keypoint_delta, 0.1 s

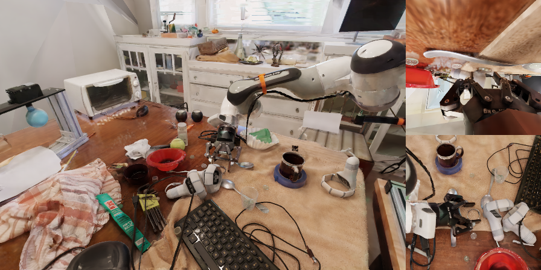R 60 487 563, -22 49 -84, 97 0 -25, 57. Camera 512, -1 52 86, 100 1 0

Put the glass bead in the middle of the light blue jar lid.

R501498507503499500494500501
